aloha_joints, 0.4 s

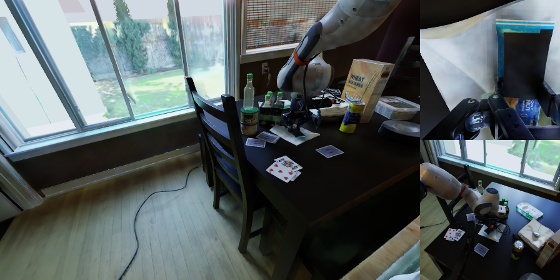R joints -22 43 -6 -98 6 141 -16, 593 -312 25, 0 0 -100, 27 96 0, 39. Camera 84 342 462, 78 -31 -54, -41 -91 -8
[-0.391, 0.757, -0.103, -1.709, 0.104, 2.469, -0.287, 0.44]

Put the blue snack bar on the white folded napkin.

[-0.388, 0.760, -0.105, -1.707, 0.099, 2.473, -0.276, 0.00]
